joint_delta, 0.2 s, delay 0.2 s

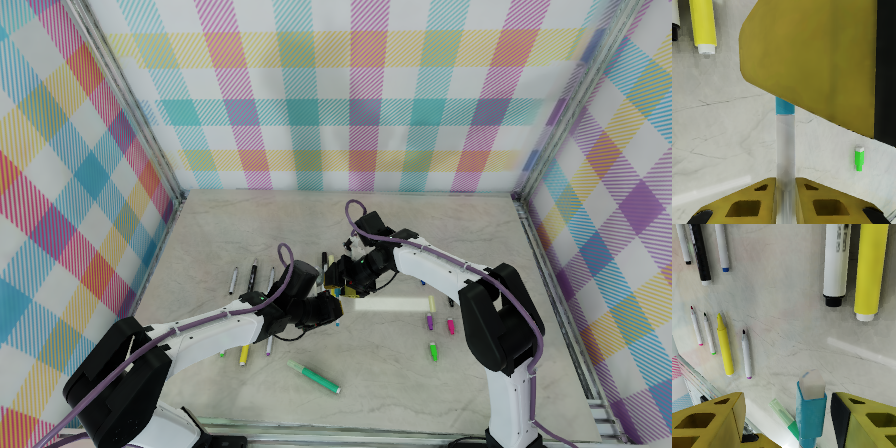R joints 33 118 89 -37 -36 39, 343 30 99, -5 66 -75, 1 -75 -66, 42. L joints -39 89 48 -8 14 -53, 282 29 97, 33 -58 -74, 4 -78 63, 8. Camera -80 4 868, 63 3 -77, 3 -100 -2

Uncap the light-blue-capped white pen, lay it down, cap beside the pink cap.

R499513503496514500501 L500495498502500501492
